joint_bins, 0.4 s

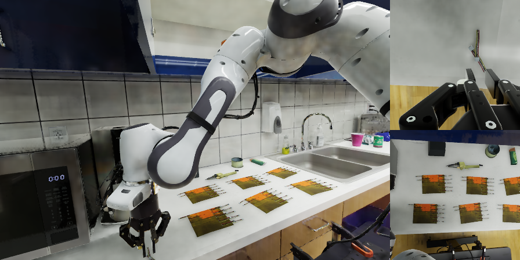R joints 17 38 35 -115 -34 142 -110, 370 467 46, -1 0 -100, 3 -100 0, 20. Camera -46 487 424, 91 -39 -13, -40 -91 -5

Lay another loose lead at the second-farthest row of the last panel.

131 135 122 131 122 132 128 60
